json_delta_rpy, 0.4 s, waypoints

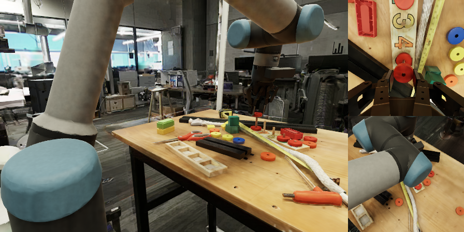R 648 62 87, 7 16 -99, -93 36 -1, 33. Camera -40 -308 244, 62 75 -23, 77 -64 -3

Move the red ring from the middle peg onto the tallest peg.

{"arm": {"position": {"x": -0.7, "y": -0.3, "z": -8.0}, "rotation": {"roll": 0.4, "pitch": 0.2, "yaw": 0.1}, "grip": 0.25}}
